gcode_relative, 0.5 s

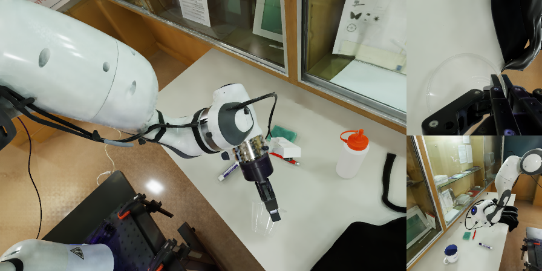R 464 -256 95, -35 -61 -71, -35 -62 70, 7. Camera 380 -383 700, 17 61 -77, 70 -63 -34

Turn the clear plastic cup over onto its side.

G91 G1 X4.6 Y0.6 Z-14.1 A2.4 B3.8 C4.8 S0.4
